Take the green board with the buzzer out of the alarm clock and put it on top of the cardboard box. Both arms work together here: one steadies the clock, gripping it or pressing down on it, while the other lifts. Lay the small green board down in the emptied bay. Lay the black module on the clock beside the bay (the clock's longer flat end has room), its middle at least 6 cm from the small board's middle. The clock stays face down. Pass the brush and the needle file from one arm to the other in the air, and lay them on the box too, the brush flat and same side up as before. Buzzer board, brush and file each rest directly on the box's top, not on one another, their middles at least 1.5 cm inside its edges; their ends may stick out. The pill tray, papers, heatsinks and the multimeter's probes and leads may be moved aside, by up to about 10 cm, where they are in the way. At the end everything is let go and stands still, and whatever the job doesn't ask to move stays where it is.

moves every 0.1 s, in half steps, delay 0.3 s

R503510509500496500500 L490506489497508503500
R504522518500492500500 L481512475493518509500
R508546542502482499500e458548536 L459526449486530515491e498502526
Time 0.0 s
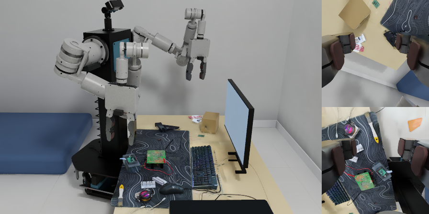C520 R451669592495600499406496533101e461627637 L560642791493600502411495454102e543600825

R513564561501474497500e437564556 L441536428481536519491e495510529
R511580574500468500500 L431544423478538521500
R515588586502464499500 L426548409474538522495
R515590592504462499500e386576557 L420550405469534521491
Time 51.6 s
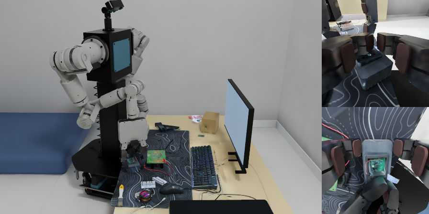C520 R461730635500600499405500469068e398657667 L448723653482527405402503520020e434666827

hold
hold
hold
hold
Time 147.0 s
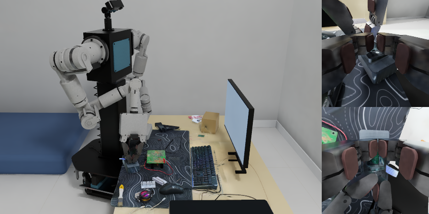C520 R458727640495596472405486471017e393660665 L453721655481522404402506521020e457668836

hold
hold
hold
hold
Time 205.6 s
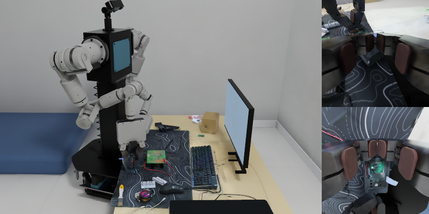C520 R460729632501600499404501471017e398657667 L449723664474547416406506532020e444668832

hold
hold
hold
hold
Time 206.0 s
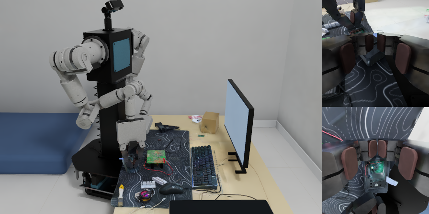C520 R460729632501600499404501471017e398657667 L449723664474547416406506532021e444668832

hold
hold
hold
hold
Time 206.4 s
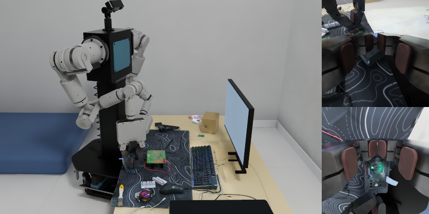C520 R460729632501600499404501471017e398657667 L449723664474547416406506532021e444668832

hold
hold
hold
hold
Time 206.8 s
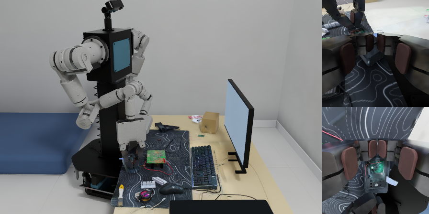C520 R460729632501600499404501471017e398657667 L449723664474547416406506532020e444668832

hold
hold
hold
hold
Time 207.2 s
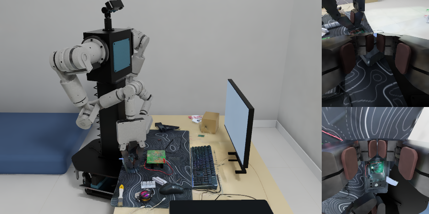C520 R460729632501600499404501471017e398657667 L449723664474547416406506532021e444668832

L501506497
L501514496
L499514498
L502510499
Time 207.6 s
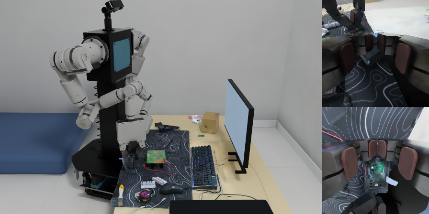C520 R460729632501600499404501471017e398657667 L449723664474547416406506532021e444668832

R500490500 L500508500
R500478500 L500508500e484500491
R503470501503500501500 L500506500e482498490
R503466503
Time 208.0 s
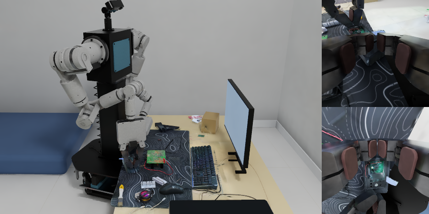C520 R460729632501600499404500471017e398657667 L449725664474547416406506532020e444668831

R506472517512500504500
R507482532524500507500
R511486538530500508505
R510488541531500510505
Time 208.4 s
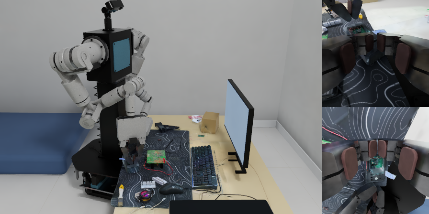C520 R460724633499600502404500471017e404656666 L450726664474547415406506532021e442668830

R511488543531500510506e578468494
R509488544534500512500e577464496 Le487498492
R511488549536500511505 Le484498491
R511492543534500512500
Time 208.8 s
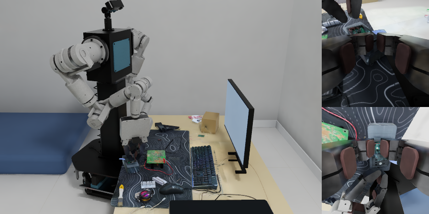C520 R461721641492597523404499470024e418654662 L449726664474547415406506532021e442668830

R504502530532500512500e556476472
R499508522531500510500e551476470
R502508516524502508505
R500508511519502506505
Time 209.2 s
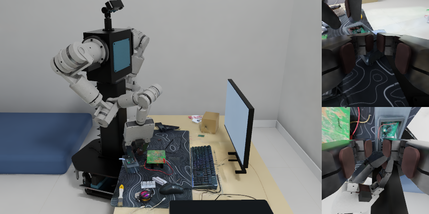C520 R462720651483587547405498469031e431649658 L449726664474547415406506532021e441668829

R499504503510500503500
Re511490502
Re510488509
R501498504
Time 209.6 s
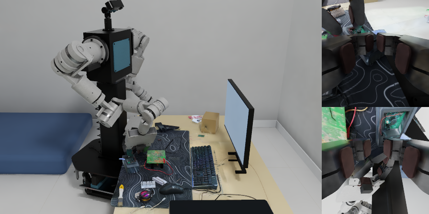C520 R461721654479577560405497470036e438646652 L449726664474547415406506532021e441668829

hold
hold
hold
hold
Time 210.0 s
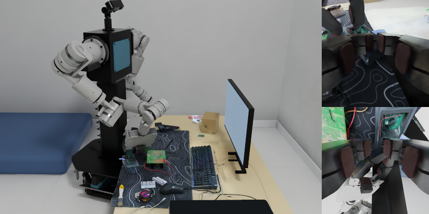C520 R461721654478577561405497469036e439645652 L449726664474547415406506532021e440667829

hold
R502506499497502499500
R504510499
R502510499496502499500
R502512499e501490521
R500510500e503490516
R503504503499500498500
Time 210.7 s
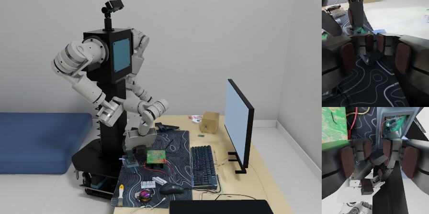C520 R462722654480578560404498470036e439645653 L449726664474547415406506532021e440667829

R502506499
R500506500
hold
hold
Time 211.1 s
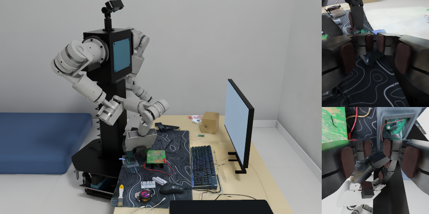C520 R463724654480579559404498471036e439644655 L449726664474547415406506532021e440667829

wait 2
R499502498
R499504496
R499504496
R499504496
R501504496
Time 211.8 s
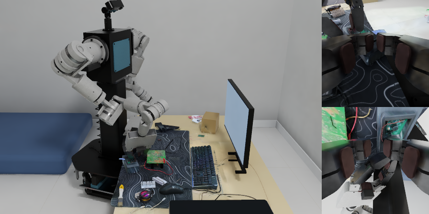C520 R462725654480579558404498471036e439644655 L449726664474547415406506532021e440667829

R501502496
R501502497
R501502497
hold
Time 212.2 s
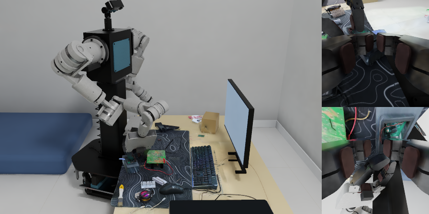C520 R462726653480579558404498471036e438644655 L449726664474547415406506532021e440667829

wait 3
R501500497
R501500497
R501498497
R501496497
R501496497
hold
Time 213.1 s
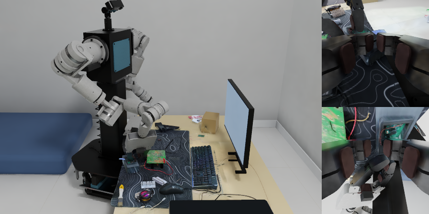C520 R462726652480579558404498471036e439644654 L449726664474547415406506532021e440667829

R500498500
R499496498
hold
hold
hold
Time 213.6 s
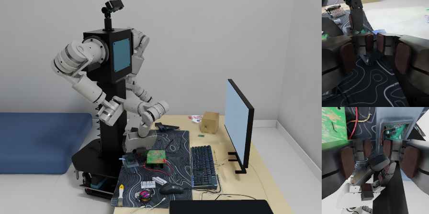C520 R463725652480579558404498471036e439644654 L449726664474547415406506532021e440667829

hold
R501496502505500502500
R499492503510500505500
R498492507515500505500
R498496511519500506500
R496500508515502505500
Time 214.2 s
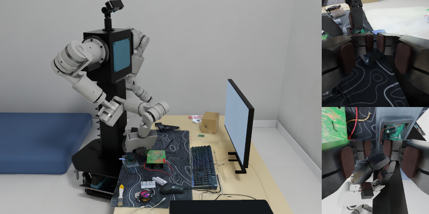C520 R463725652480577560405498470036e440644652 L449726664474547415406506532021e440667829

R499502503510502503500e520486485
R500504500e520484495
R503504503
R502506499
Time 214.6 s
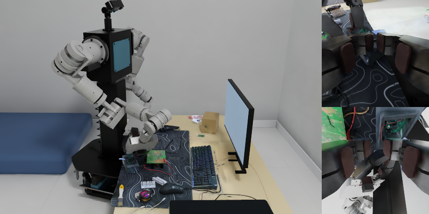C520 R462724654477570568404497471036e443644646 L449726664474547415406506532021e440667829

R501504496
R501504496
R502504495
R501504496
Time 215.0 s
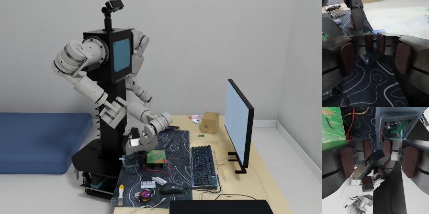C520 R462725654477568569404497471036e445642645 L449726664474547415406506532021e440667829

R501504496
Re508492499
Re509492501
hold
